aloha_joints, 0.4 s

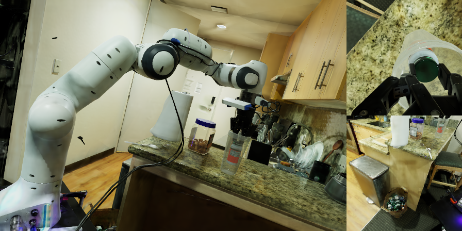R joints -18 35 3 -62 -2 99 0, 711 -199 158, 6 -3 -100, 27 96 -1, 38. Camera -211 -669 341, 71 69 -15, 70 -66 26
[-0.310, 0.603, 0.060, -1.078, -0.041, 1.733, -0.003, 0.44]

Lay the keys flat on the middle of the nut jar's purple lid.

[-0.313, 0.533, 0.069, -1.058, -0.032, 1.720, -0.017, 0.70]
